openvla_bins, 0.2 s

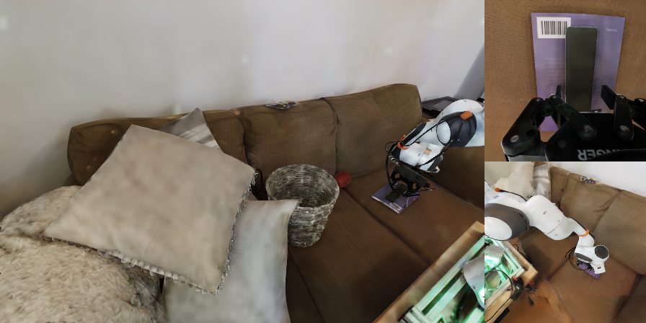R 838 153 1274, -9 77 64, -58 -56 59, 70. Camera 864, 5 -82 -57

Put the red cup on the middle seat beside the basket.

116 108 116 129 128 129 219
